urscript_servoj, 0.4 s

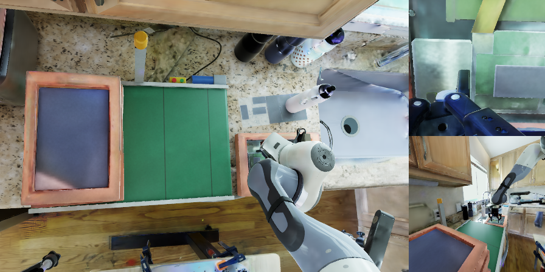R joints -38 14 13 -133 -3 147 -114, 475 -227 41, 1 0 -100, -100 -1 -1, 72. Camera 452 199 934, 13 -25 -96, -4 -97 24
servoj([-0.6694, 0.2416, 0.2211, -2.3141, -0.0609, 2.5578, -1.9898])
rq_move(46)

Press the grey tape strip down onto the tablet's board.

servoj([-0.6692, 0.2106, 0.2245, -2.3230, -0.0507, 2.5225, -1.9844])
rq_move(254)
